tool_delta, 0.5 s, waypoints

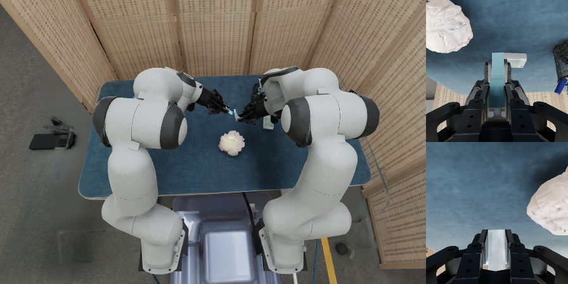R 119 1014 667, -74 67 7, -10 0 -100, 18. L 40 945 672, 79 61 -7, 9 0 100, 16. Camera 1126, -1 89 46, 100 2 0

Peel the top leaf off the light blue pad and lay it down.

R500500500500500500482 L505502503500495500500
